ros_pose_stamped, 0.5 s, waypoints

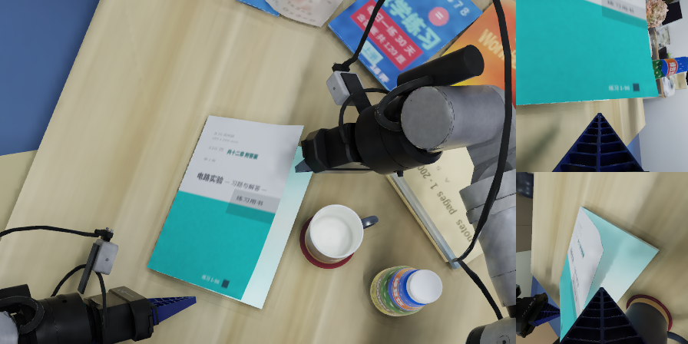R 398 -16 113, -13 57 -81, 37 -73 -58, 0. L 171 82 62, 51 -73 -45, -6 -55 83, 0. Camera 179 -21 1010, 21 7 -98, 30 -95 0
right_pose: {position: {x: 0.3980, y: -0.0157, z: 0.1134}, orientation: {x: -0.929, y: -0.201, z: 0.002, w: 0.309}}
right_gripper: {position: 0.0000}
left_pose: {position: {x: 0.1705, y: 0.0816, z: 0.0622}, orientation: {x: 0.845, y: 0.102, z: 0.248, w: 0.463}}
left_gripper: {position: 0.0000}

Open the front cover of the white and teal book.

right_pose: {position: {x: 0.3983, y: -0.0159, z: 0.1135}, orientation: {x: -0.929, y: -0.201, z: 0.002, w: 0.310}}
left_pose: {position: {x: 0.1942, y: 0.0381, z: 0.0481}, orientation: {x: 0.832, y: 0.123, z: 0.254, w: 0.478}}
